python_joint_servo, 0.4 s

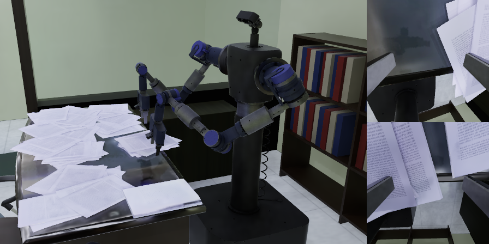R joints 119 -69 -67 -106 12 139 -3, 418 -474 99, 1 0 -100, -3 -100 0, 90. L joints 34 103 -41 -66 -39 92 -72, 459 -78 75, 4 -30 -95, 0 -95 30, 90. Camera 934 1678 881, -32 -88 -34, -94 34 0
right.servo_j([2.072, -1.208, -1.170, -1.842, 0.213, 2.432, -0.057])
right.gripper.move(0.090)
left.servo_j([0.599, 1.799, -0.714, -1.157, -0.689, 1.611, -1.257])
left.gripper.move(0.090)

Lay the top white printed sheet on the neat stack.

right.servo_j([2.067, -1.210, -1.169, -1.848, 0.214, 2.433, -0.056])
left.servo_j([0.471, 1.919, -0.447, -0.932, -0.822, 1.363, -1.522])
